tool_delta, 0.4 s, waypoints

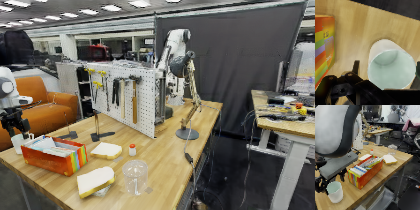R -693 400 697, 1 100 -1, -97 1 24, 85. Camera 486, 0 30 95, 100 -1 0

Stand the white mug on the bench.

R493506522499499500501
